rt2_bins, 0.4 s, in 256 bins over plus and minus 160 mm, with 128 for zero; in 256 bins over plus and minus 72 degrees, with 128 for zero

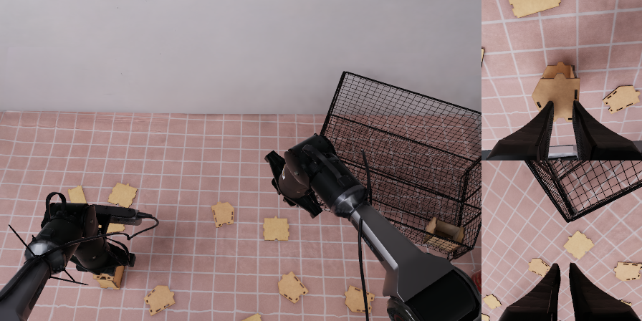R 363 -87 154, 15 9 -98, -77 -62 -17, 11. L 231 275 75, -11 2 -99, -12 -99 0, 20. Camera 18 8 939, 47 0 -88, 0 -100 1

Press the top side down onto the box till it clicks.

0 128 128 128 128 128 128 226 115 131 145 128 133 128 206
